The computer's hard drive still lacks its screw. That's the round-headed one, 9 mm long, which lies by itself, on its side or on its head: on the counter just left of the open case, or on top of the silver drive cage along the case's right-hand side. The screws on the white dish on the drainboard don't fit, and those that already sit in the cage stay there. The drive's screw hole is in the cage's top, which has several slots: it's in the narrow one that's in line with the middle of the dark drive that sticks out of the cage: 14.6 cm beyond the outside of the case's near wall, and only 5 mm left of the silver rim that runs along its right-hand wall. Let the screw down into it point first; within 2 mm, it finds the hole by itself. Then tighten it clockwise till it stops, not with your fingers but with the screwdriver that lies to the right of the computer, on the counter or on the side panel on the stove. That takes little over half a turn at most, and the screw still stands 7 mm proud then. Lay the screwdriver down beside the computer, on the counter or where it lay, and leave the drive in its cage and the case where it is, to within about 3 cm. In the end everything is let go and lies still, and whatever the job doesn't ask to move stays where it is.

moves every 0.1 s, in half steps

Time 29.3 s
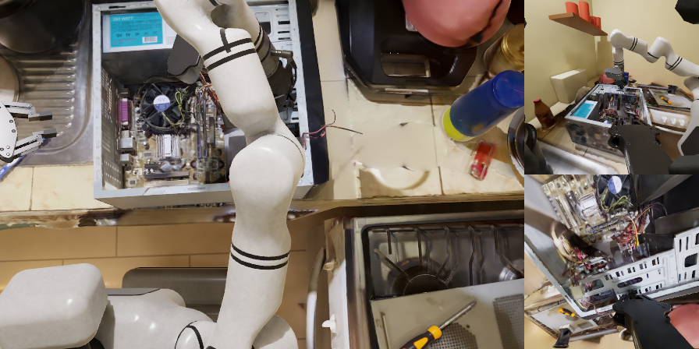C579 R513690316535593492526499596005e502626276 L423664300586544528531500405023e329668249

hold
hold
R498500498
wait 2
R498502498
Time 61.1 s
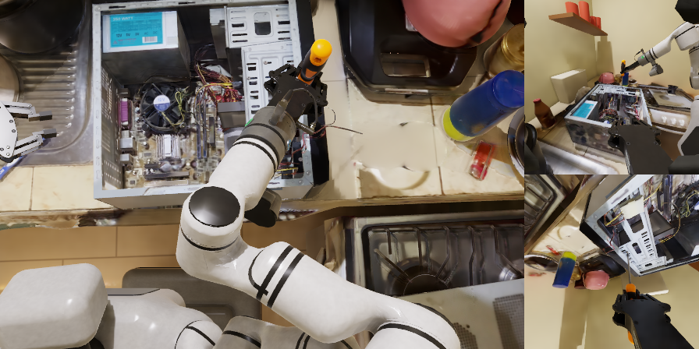C579 R517659318539558571414495551025e528600231 L423664300586544528531500405024e329668249

R488520486490528496490
R488520486490528496490
R490520486490530498490
R490520486490530498490
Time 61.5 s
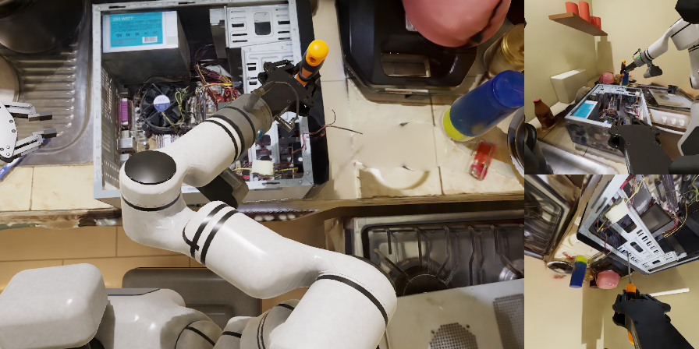C579 R517659318555558560427499569025e514596240 L423664300586544528531500405024e329668249

R490522484490532500490
R490522486490528500490
R490522486492522502490
R492522486492518502490
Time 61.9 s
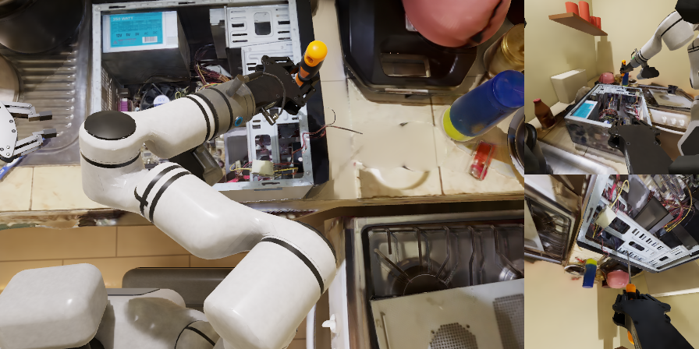C579 R517659317567557548441501581025e503596247 L423664300586544528531500405024e329668249

R490522488492516504490
R490522488492510504490
R490522488494502504490
R492520488494500506490
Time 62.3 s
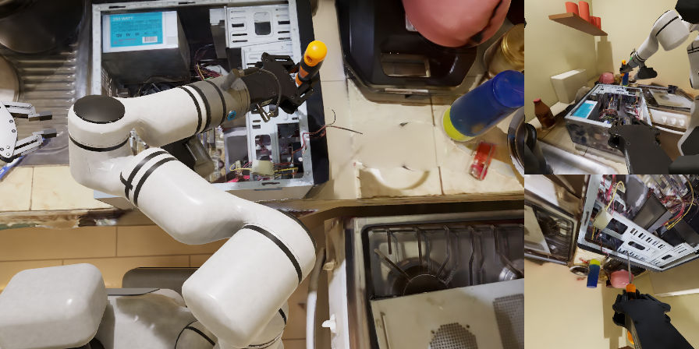C579 R517659317570557544446502584025e499597250 L423664300586544528531500405024e329668249

R490520488494500506490
R490520488494500506490
R490520488494500506490
R490522488494500506490
R490522488494500506490
R490522488494500506490
R490520488494500506490
R490520488494500506490
R490520488494500506490
R490520486496508504490
R488520484496514502490
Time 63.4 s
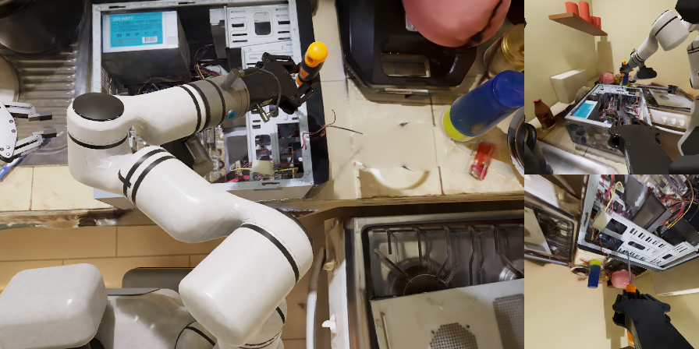C579 R517659317571557542448502586025e497597250 L423664300586544528531500405024e329668249

R487520482496520502490
R487520480498524502490
R487520480500526500490
R487522480500526500490
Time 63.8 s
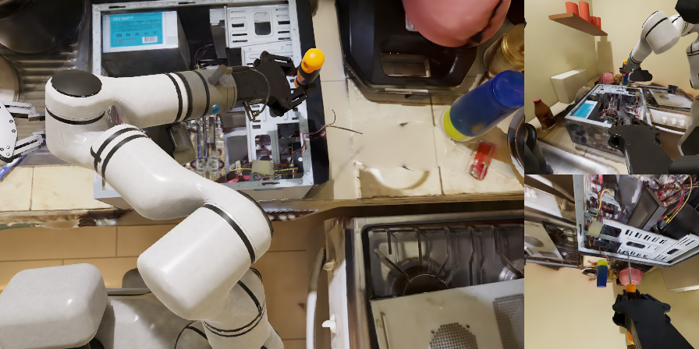C579 R517659315579554531464499593025e489600255 L423664300586544528531500405024e329668249

R487522482498526500490
R487522482498526502490
R487524482500526502490
R487524482500526504490
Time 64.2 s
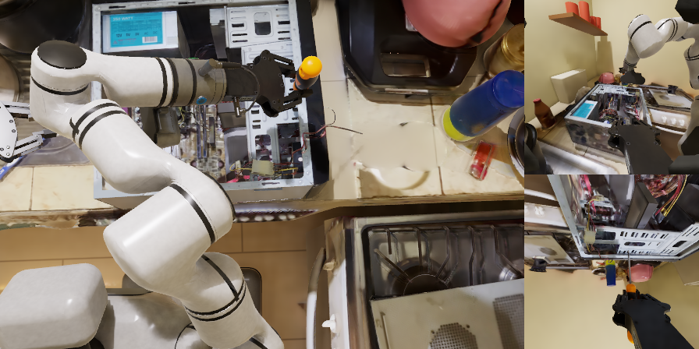C579 R516659313584551517482496598025e480605260 L423664300586544528531500405024e329668249

R486524484498520504490
R486524486498516504490
R486524488496510506490
R488524490496504506490
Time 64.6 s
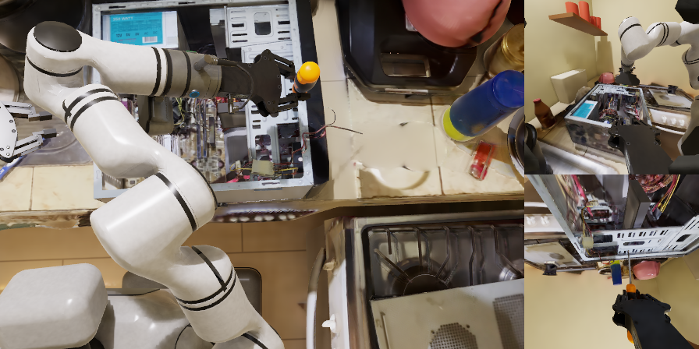C579 R516659312586550510492494599025e476610263 L423664300586544528531500405024e329668249

R488522492494500508490
R488522492494498508490
R488522492494498508490
R488522492494500508490
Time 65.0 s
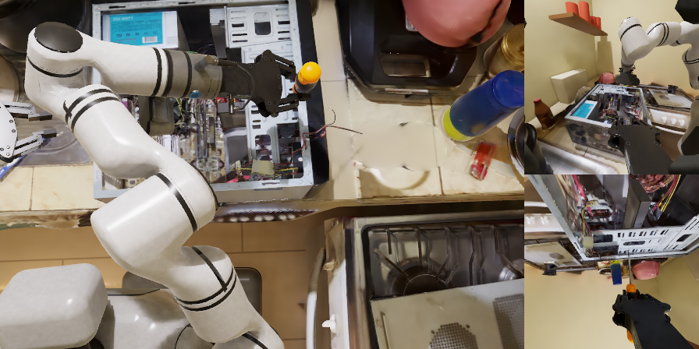C579 R516659312586550510492494599025e476609263 L423664300586544528531500405024e329668249

R486522492494500508490
R486522492494500506490
R488524492494500506490
R488524492494500508490
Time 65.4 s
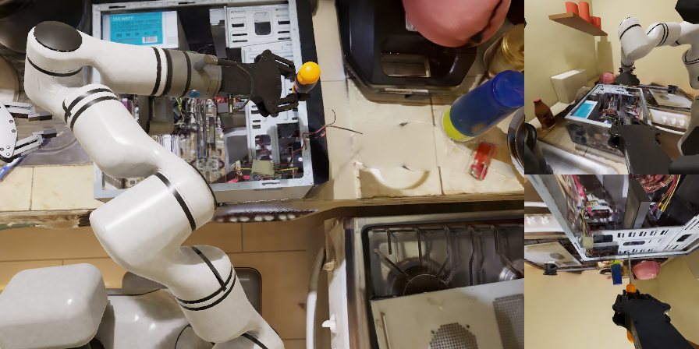C579 R516659312586549510492494599025e476610263 L423664300586544528531500405024e329668249

R488522492494500508490
R488522492494500508490
R488522492496498508490
R488522492496498508490
R486522492494500508490
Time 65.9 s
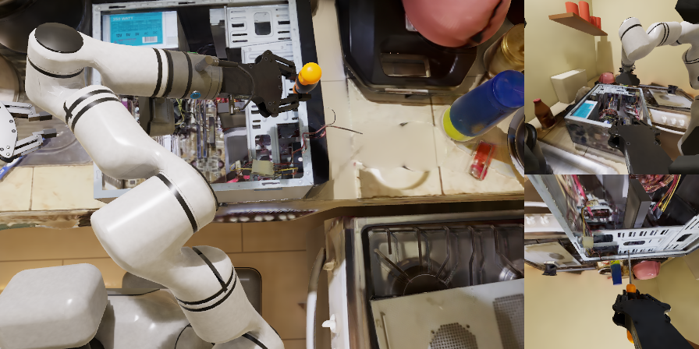C579 R516659312586550510492494599025e477609262 L423664300586544528531500405024e329668249

R486522494494500508490
R486524494494500506490
R488524492494500506490
R488524492494498508490
